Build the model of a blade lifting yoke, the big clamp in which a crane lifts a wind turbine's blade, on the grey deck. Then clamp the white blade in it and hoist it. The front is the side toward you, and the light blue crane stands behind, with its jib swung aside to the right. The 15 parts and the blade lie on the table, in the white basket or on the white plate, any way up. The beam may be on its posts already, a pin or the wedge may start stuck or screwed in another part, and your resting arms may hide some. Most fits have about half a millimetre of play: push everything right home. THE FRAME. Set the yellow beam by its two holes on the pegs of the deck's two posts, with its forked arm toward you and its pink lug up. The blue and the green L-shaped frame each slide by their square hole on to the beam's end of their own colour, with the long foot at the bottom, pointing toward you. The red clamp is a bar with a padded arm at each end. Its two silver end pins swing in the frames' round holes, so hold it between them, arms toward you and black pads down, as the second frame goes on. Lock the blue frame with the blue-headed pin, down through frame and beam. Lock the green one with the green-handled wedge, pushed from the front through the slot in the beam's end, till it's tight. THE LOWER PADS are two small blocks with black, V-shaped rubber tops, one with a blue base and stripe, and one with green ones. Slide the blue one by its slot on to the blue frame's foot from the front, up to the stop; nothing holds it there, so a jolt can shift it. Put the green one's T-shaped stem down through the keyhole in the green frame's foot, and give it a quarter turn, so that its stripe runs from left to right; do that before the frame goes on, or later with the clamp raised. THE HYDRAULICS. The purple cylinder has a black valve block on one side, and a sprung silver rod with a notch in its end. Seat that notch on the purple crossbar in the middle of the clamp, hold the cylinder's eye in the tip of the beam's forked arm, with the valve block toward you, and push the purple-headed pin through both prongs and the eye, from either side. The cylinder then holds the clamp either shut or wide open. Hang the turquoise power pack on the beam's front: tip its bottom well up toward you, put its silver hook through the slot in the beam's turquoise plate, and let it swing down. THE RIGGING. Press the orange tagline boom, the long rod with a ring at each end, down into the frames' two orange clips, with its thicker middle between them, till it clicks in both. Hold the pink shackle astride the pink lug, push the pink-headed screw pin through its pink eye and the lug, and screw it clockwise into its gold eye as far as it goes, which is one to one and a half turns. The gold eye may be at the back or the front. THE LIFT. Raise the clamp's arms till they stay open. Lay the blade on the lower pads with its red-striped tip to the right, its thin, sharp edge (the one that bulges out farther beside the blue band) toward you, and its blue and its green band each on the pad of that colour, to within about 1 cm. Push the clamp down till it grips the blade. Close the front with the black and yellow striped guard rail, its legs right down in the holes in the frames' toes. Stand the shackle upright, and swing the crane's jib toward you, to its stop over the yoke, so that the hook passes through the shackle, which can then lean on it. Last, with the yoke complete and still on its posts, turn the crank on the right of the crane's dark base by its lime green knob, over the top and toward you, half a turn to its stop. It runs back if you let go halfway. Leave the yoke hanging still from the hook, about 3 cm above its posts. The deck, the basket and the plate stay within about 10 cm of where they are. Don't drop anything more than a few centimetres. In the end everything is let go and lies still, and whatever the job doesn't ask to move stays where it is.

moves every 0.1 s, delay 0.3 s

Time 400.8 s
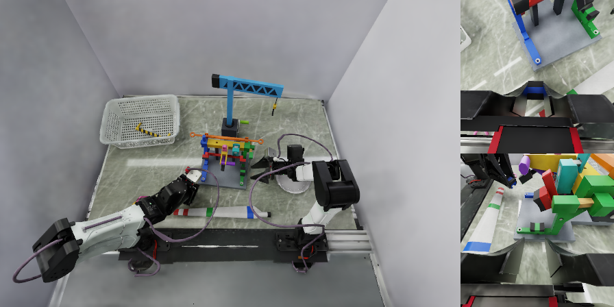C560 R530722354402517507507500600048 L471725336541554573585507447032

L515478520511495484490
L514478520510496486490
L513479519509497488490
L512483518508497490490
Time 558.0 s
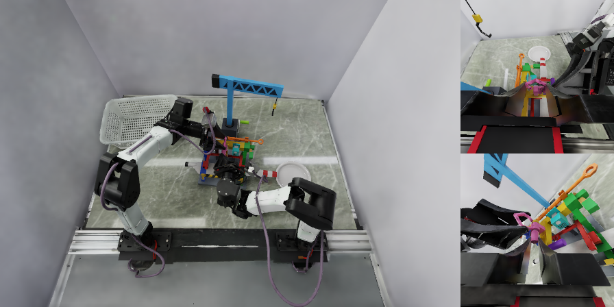C560 R501691357510500599559581494017 L505684366597521487487499401045

R501502499505501535500
R501501499505501535500
R501502499505501536500
R501501498504501531500
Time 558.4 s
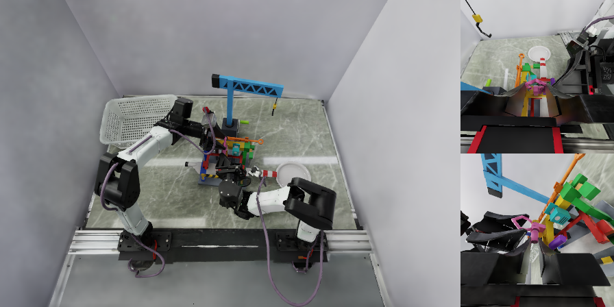C560 R501691358510501600536593496017 L505684366597521487487499401045

R501501498504501527500
R502501498503501520500
R502501498502501515500
R502501498502501511500
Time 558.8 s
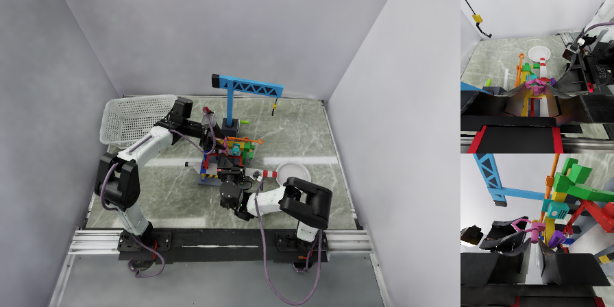C560 R501691358510500600511599498017 L505684366597521487487499401045

R501500498502501508500
R501500498502501507500
R502500498502501506500
R502500498502501506500
